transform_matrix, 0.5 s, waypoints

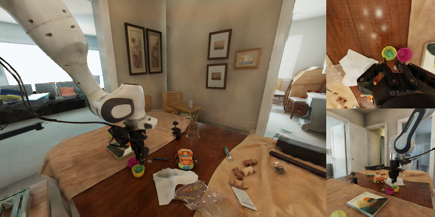R 476 -9 79, 2 -1 -100, 5 100 -1, 33. Camera 232 -455 476, 63 72 -29, 75 -66 -1
matrix: -0.999 0.047 0.017 0.476 0.047 0.999 -0.011 -0.009 -0.018 -0.011 -1.000 0.079; gripper: 0.033

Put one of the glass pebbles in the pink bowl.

matrix: -0.999 0.051 -0.005 0.463 0.051 0.999 0.002 -0.006 0.006 0.002 -1.000 0.095
